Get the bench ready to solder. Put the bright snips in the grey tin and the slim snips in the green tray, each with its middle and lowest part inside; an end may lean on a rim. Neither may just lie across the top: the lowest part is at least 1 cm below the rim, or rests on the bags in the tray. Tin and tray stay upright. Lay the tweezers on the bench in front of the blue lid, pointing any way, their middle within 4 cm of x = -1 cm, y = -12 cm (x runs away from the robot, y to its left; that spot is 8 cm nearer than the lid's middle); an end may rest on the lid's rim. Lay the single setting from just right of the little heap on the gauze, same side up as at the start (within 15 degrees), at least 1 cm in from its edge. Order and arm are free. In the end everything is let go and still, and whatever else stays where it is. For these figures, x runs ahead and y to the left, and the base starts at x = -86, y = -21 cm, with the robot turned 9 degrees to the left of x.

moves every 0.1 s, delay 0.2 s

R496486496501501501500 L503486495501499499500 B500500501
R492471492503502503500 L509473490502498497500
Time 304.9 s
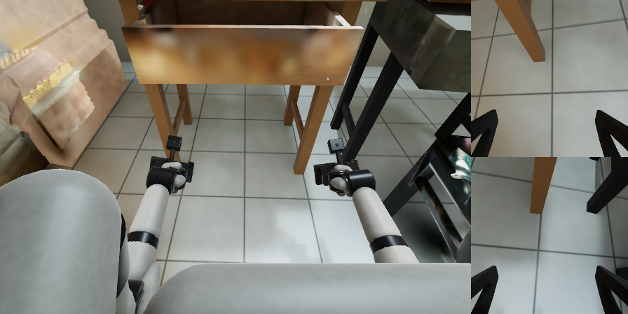C547 R583656385511566574598481501089e573604266 L446655386488565575598520498089e454603268

R490459490505503504500 L510462487504497495500
R492458487504503504500 L508465481502496495500
R491460485503503504500 L509465480502496495500e516511482
R490459487504503504500e482509488 L511463482503496495500e521510485
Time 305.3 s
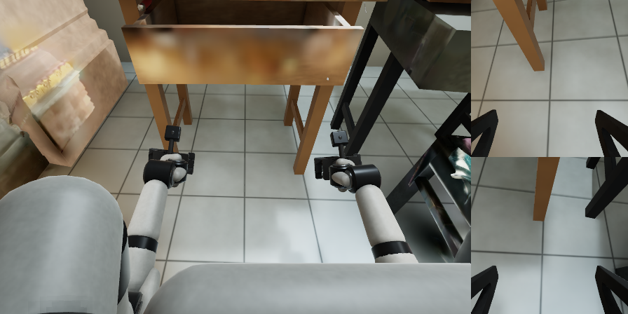C547 R579642381511563577599486497089e571606262 L449639383488561578599516503089e456606263

R490458488504504504500e477508491 L513463483503497494500
R486458487504503505500 L513463483503497494500
R487457488505503505500 L510461484503496495500
R487457489505503505500 L511461484503496495500e523504499
